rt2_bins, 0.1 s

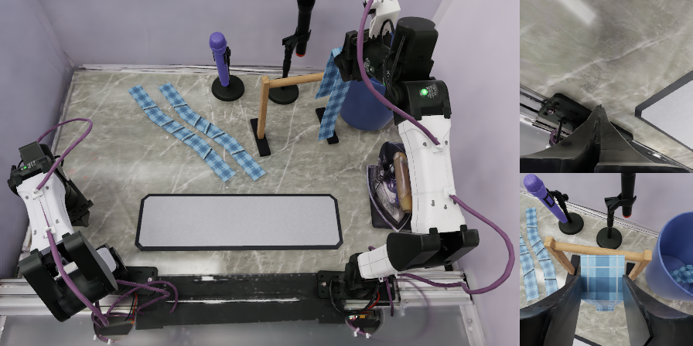R 393 -219 422, 88 37 -31, 39 -92 3, 44. L 125 389 92, 11 11 -99, 69 -72 0, 0. Camera -217 -6 980, 49 -4 -87, 1 -100 6

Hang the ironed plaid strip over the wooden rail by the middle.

0 134 125 135 130 123 123 173 128 128 128 128 128 128 255
